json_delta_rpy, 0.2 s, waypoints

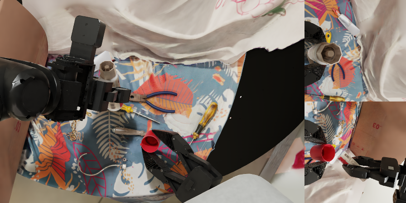R 313 15 99, 82 53 -22, 56 -66 50, 36. L 430 71 119, 21 -32 -92, -48 -86 19, 37. Camera 150 47 1088, 24 -5 -97, -21 -98 0

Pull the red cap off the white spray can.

{"right": {"position": {"x": -14.9, "y": 5.1, "z": -13.9}, "rotation": {"roll": 5.0, "pitch": 8.3, "yaw": 0.4}, "grip": 0.27}, "left": {"position": {"x": 19.8, "y": -1.6, "z": -16.4}, "rotation": {"roll": 0.3, "pitch": -7.1, "yaw": 5.9}, "grip": 0.28}}
